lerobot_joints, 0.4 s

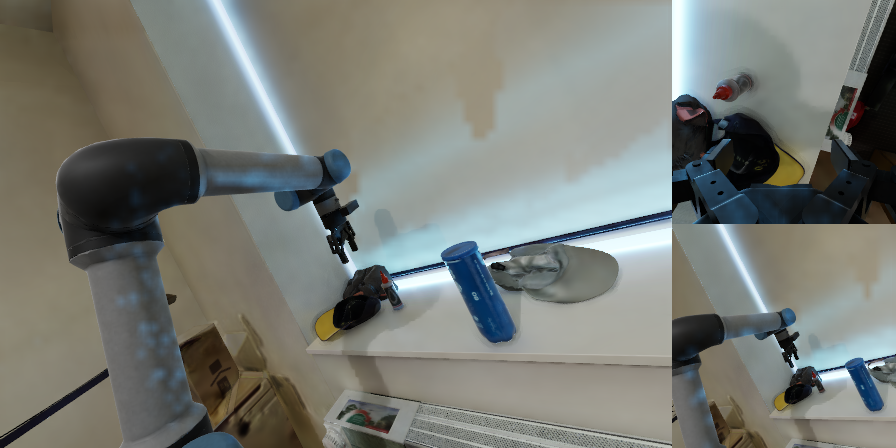R joints -170 -78 89 -104 -84 78, 552 256 265, 4 11 -99, -93 -37 -8, 85. Camera 39 -376 402, 63 77 -3, 68 -58 -45
{"j1.pos": -170.3, "j2.pos": -78.1, "j3.pos": 88.8, "j4.pos": -104.1, "j5.pos": -84.1, "j6.pos": 78.1, "grip.pos": 100}

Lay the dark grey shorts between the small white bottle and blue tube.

{"j1.pos": -163.7, "j2.pos": -62.6, "j3.pos": 71.8, "j4.pos": -105.1, "j5.pos": -83.3, "j6.pos": 94.4, "grip.pos": 100}
